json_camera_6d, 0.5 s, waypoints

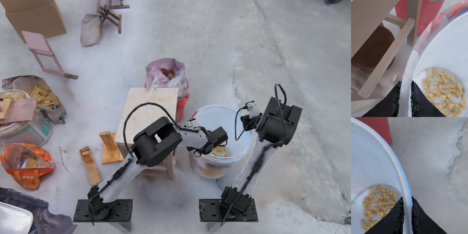R 343 9 1084, -29 -18 94, 94 -26 24, 9. L 72 93 1028, -26 -15 95, 92 -34 19, 12. Camera 1296, -1 -57 -82
{"right": {"position": [0.343, 0.009, 1.084], "rotation": [-0.201, -0.950, -0.241, 0.936, -0.258, 0.240], "gripper": 0.009}, "left": {"position": [0.072, 0.093, 1.028], "rotation": [-0.299, -0.928, -0.224, 0.919, -0.343, 0.195], "gripper": 0.012}}

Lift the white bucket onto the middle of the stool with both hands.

{"right": {"position": [0.329, -0.031, 0.888], "rotation": [-0.100, -0.970, -0.221, 0.976, -0.139, 0.169], "gripper": 0.000}, "left": {"position": [0.047, 0.014, 0.857], "rotation": [-0.186, -0.961, -0.203, 0.972, -0.210, 0.103], "gripper": 0.000}}
